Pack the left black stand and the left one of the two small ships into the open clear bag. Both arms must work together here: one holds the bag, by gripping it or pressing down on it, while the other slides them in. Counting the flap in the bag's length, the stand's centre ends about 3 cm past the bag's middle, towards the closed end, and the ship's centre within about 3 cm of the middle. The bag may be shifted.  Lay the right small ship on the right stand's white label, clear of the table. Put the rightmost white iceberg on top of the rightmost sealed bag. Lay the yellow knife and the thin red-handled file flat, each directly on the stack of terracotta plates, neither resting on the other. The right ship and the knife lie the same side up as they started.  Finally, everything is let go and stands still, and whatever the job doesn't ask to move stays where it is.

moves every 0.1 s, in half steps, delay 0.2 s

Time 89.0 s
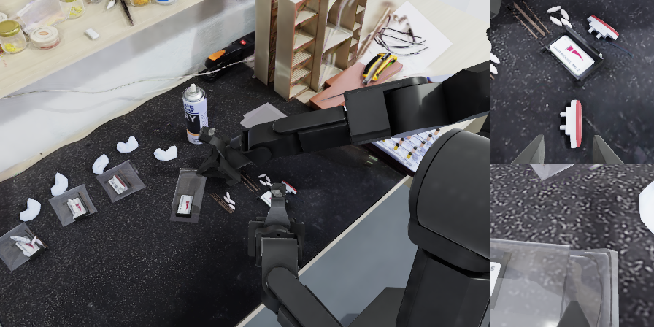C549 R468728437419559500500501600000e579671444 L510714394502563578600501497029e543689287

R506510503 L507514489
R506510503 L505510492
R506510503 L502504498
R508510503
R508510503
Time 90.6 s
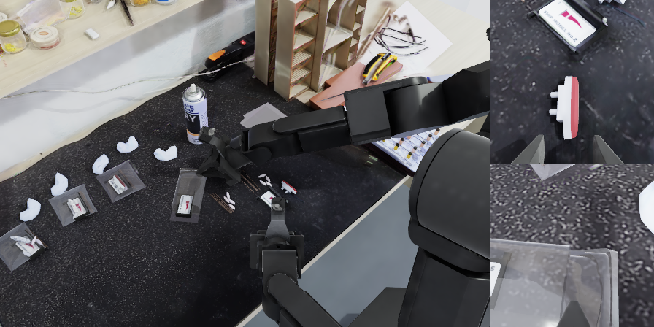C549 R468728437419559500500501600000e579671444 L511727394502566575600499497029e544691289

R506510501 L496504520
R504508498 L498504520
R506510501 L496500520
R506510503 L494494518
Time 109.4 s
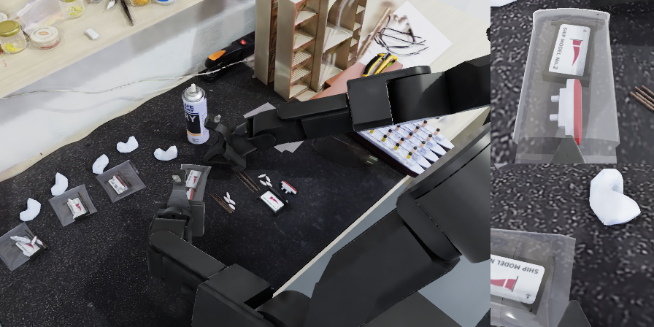C549 R472728448420560501501500600000e581669450 L464728417507558581600500491000e503682320

R498500496 L504498504
R498500496 L504498504
R498500496 L504498504
L504498504
R498500496 L504498504
R498500496 L504498504
R498500496 L504498504
R498500496 L504498504
R498500496 L504498504
R498498496 L504498504
R498498496 L504498504
R498498496 L504498504
L504498504
R498500496 L504498504
L504498504
R499492510 L501488484502500500532
R500482522 L499478462502500500532
R501450528 L499438446504500500522
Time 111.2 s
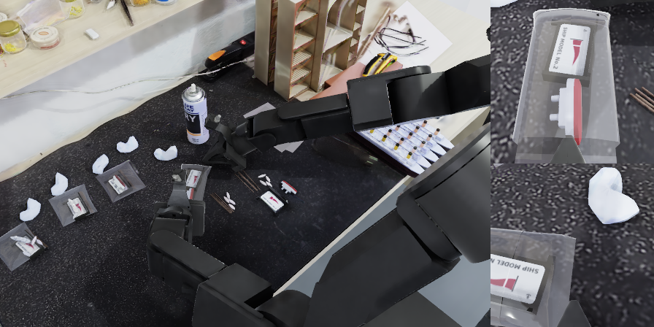C549 R472728447420560501501500600000e582669450 L464729417507558581600500491005e504682319

R503422532 L494408433500498504505
R518414542501508506500 L508418453495488510500
R545434560503514506500 L538444479493482507500
R561450558501514506500 L580462499496486502500
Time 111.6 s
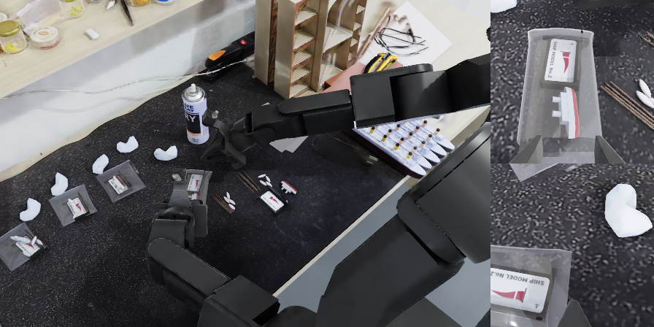C549 R472719446421561500500501600000e585669453 L465717409504560580600498497031e509684312

R547476538500510502500 L564474506500494502500
R549482533500510502500 L554470507502492502500
R560480542502516502500 L546480502494480501500
R576480545502516504500 L577480511496482502500
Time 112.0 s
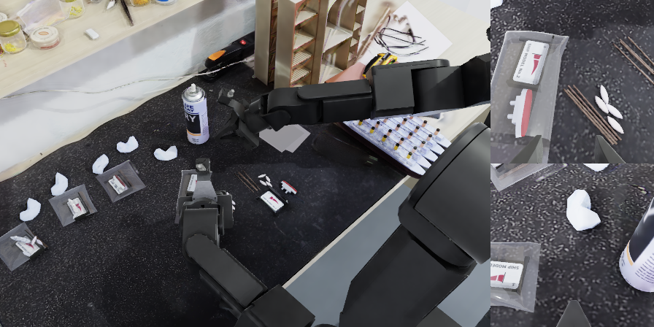C549 R480713452420560505507501600000e595671459 L477715410499564577600496504031e519689308

R566492550504514500500 L569486510498490500500
R562486546504514500500 L560482507498490502500
R564478544502516502500 L556484505492484503500
R573476539502514504500 L581484511494484497500
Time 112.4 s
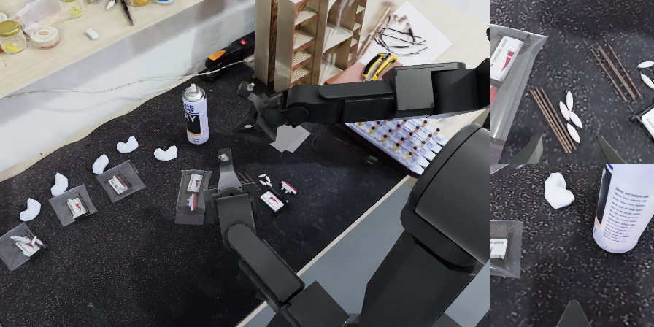C549 R491712456421560512516501599000e605675461 L487714413489568573598496518031e530696311

R564488546504512502500 L569488510498490498500
R564486548504514500500 L558484507498488500500
R568480546504518500500 L556490501490482501500
R576478543504516502500 L583486514494484497500
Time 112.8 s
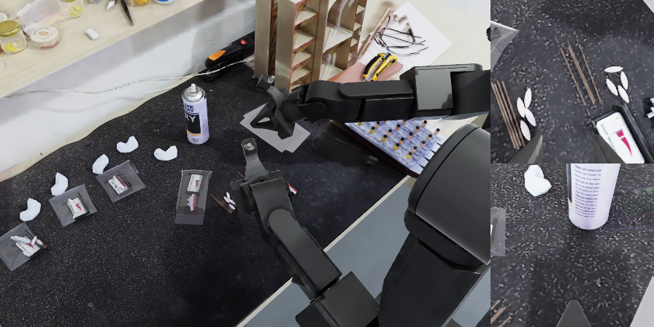C549 R502709460422559520525501597000e616678463 L499713415480573565595498532031e545701318

R562488542502512500500 L567486510498490498500
R562486544502514500500 L556488505498488498500
R568480546504518502500 L554494499492482501500
R582480546504518502500 L583494512495482493500e560502522
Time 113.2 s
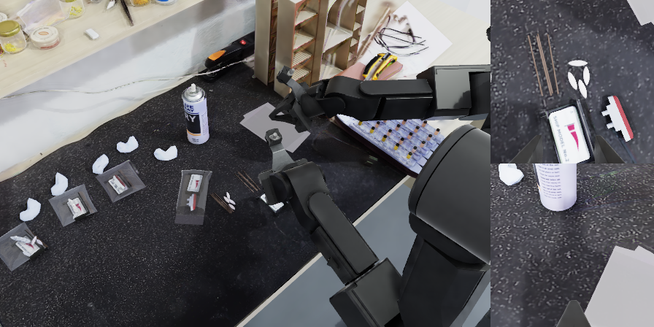C549 R513707464424559526533502594000e626679463 L511712418473577558590500543031e557704324

R567488540504512500500 L566494508497488494500e529500509
R563482540504512500500 L530510507496498502500
R564478542504516500500 L504528500496494502500
R569482540504514500500 L512538505496494498500
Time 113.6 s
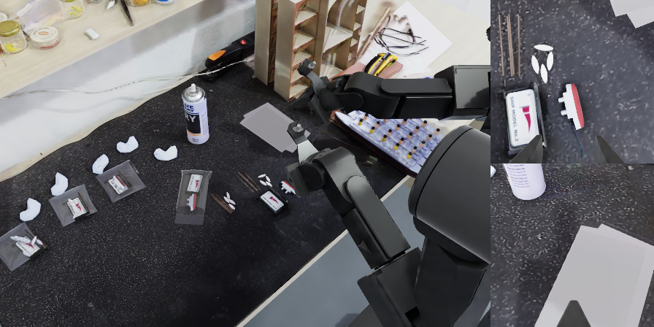C549 R524705469425558532541502591000e635679464 L522711422469579553586500551031e565704329

R561486538504512500500 L514542503492496497500e485500493
R543488532504510500500 L511534495494498497500e469500483
R536486527504508500500 L501522490494504501500
R535488529504508498500 L488512483
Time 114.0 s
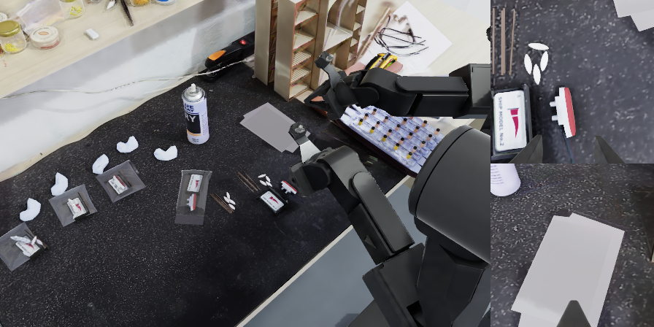C549 R533703472427558538547502588000e642679464 L527717425470580552585498553031e565704330

R539490532504508498500 L485506487
R535490529504508498500 L485506487e463498483
R532490527504508498500 L485506487e457498482
R528490525504506500500 L489502491497502506500
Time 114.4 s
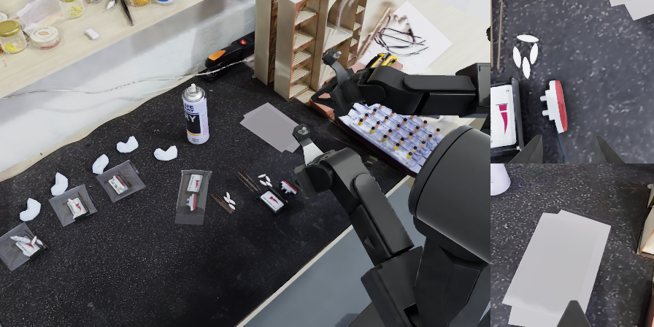C549 R536702474429558540550502587000e645679464 L526717425470581551584498554031e563704329

R530490527504506500500
R532492529504506498500
R526492526504506498500 Le476498494
R518492522 Le476498494
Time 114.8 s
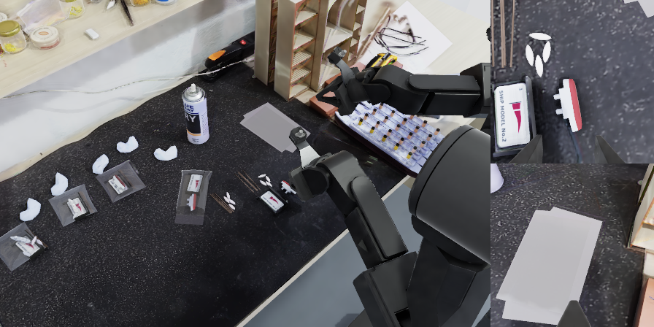C549 R539702475429558541552502586000e647679463 L524718423468581550585500553031e559704327

R516494520
R514494519 L494498499
R514494519 L496498500
R514494519
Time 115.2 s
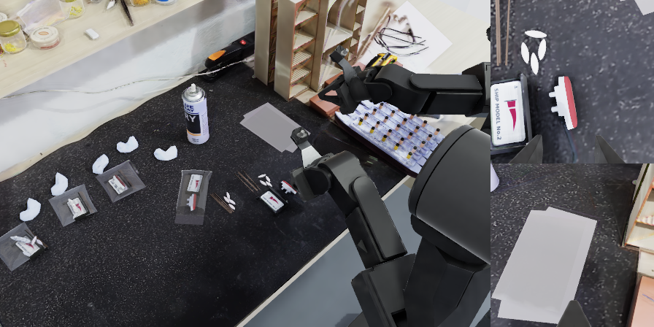C549 R540702475430558542552502585000e648678464 L525718424469581550585500553031e557704327

R512494517
R507496511
R502496504
hold
